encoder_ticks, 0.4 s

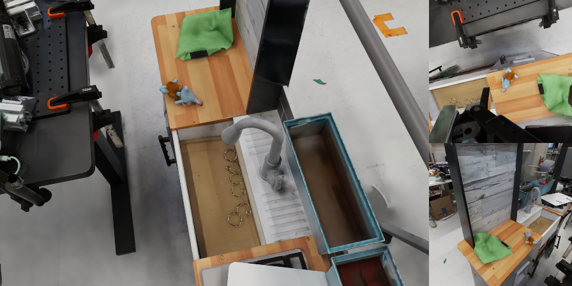R joints -4 -8 10 -131 -3 113 19, 445 36 611, -16 -8 -98, 19 98 -11, 88. Camera 543 -573 941, 6 45 -89, 99 -16 -1
2006,1955,2160,560,2019,3337,2260,88

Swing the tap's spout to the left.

1968,2002,2116,557,1993,3416,2160,88
